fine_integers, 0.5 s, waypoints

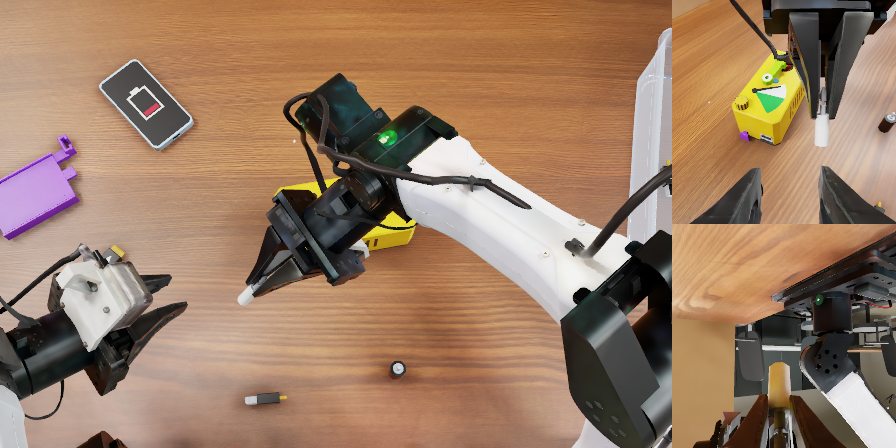R 200 98 167, -45 72 -53, -84 -54 -1, 10. L 180 183 204, 50 -74 -46, -82 -57 1, 26. Camera 19 35 906, 31 -2 -95, -1 -100 1
19964,9755,16672,-21096,11501,11568,986,17970,18343,20383,20621,-10792,12541,2560

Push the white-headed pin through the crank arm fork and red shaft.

21155,11123,19794,-19550,10708,13075,0,18373,16401,19789,19985,-10908,12539,2514
